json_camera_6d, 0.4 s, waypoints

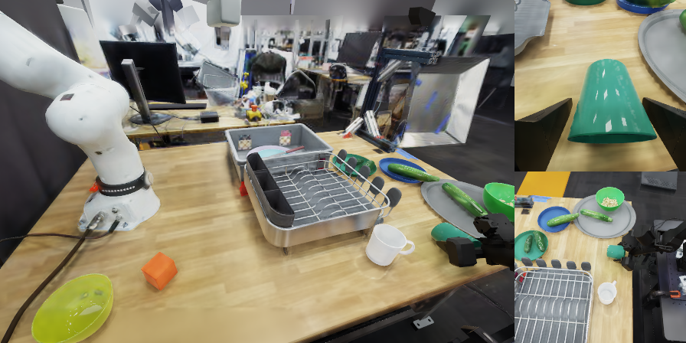R 538 193 558, -9 12 99, 99 -5 10, 86. Camera 493, 2 -83 -56
{"arm": {"position": [0.538, 0.193, 0.558], "rotation": [-0.065, -0.992, 0.112, 0.994, -0.053, 0.100], "gripper": 0.086}}

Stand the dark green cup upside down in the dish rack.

{"arm": {"position": [0.538, 0.190, 0.562], "rotation": [-0.099, -0.844, 0.527, 0.993, -0.051, 0.105], "gripper": 0.086}}
